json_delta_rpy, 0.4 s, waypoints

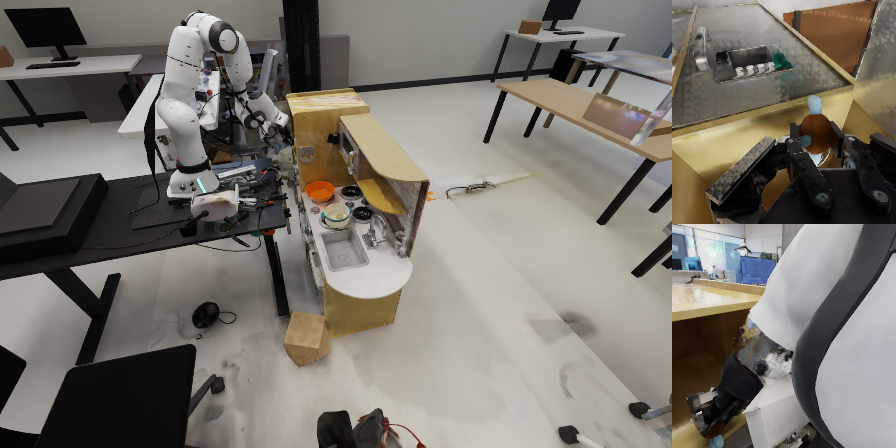R 447 311 237, 41 28 -87, -1 95 31, 36. Camera 339 -1246 999, 17 72 -67, 97 -23 0

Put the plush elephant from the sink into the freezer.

{"arm": {"position": {"x": 53.1, "y": 26.3, "z": -15.0}, "rotation": {"roll": 3.5, "pitch": -5.2, "yaw": -1.0}, "grip": 0.00}}
